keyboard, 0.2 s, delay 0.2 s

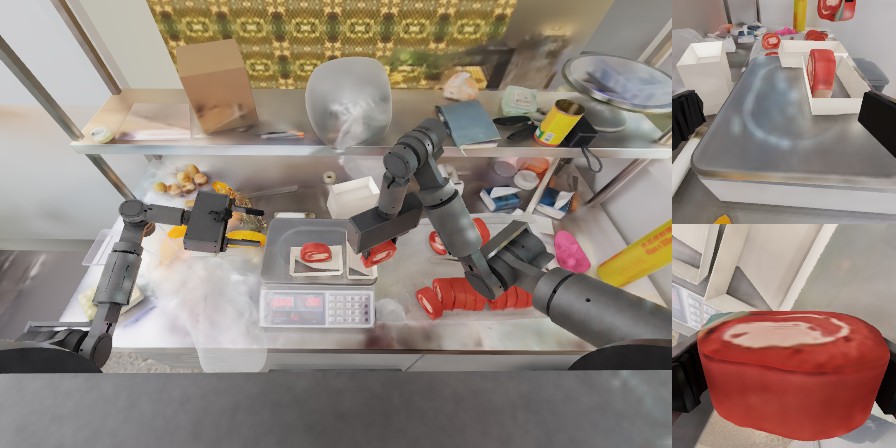R 107 635 370, 0 100 0, 89 0 46, 67. L -216 657 459, 95 31 5, 5 0 -100, 96. Base. Camera 851, 0 81 58, 100 0 0

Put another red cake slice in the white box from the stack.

R> a50 f2 w3 e8 x2
